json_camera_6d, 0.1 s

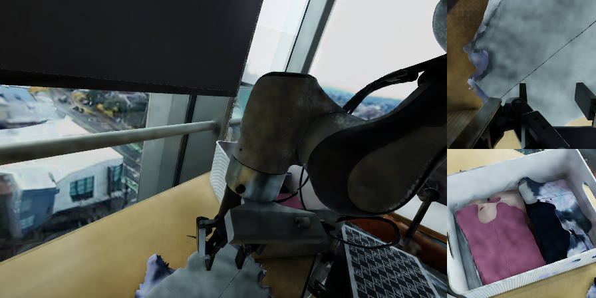R 1 212 406, -25 90 35, -94 -13 -32, 56. Camera 408, 25 -90 -35
{"arm": {"position": [0.001, 0.212, 0.406], "rotation": [0.246, 0.408, -0.879, -0.937, -0.134, -0.324], "gripper": 0.056}}

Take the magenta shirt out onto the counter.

{"arm": {"position": [0.004, 0.208, 0.405], "rotation": [0.246, 0.406, -0.880, -0.937, -0.132, -0.323], "gripper": 0.056}}
